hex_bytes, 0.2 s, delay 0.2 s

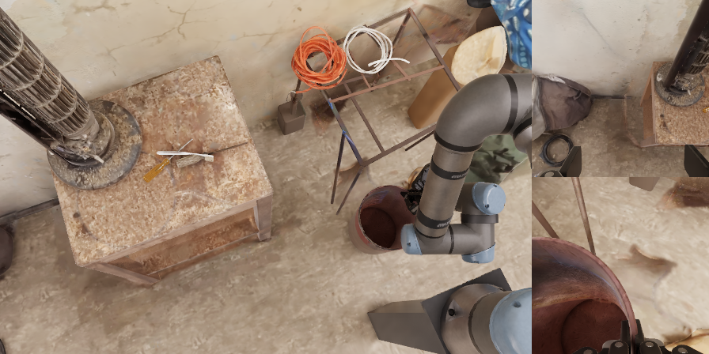R 407 1445 339, -40 88 25, 62 6 79, 7. L -479 539 26, -19 88 43, 93 1 38, 88. Camera 1050, 0 97 26, 100 0 0

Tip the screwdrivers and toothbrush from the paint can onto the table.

8028027FC800800800FF9800800800800800800000
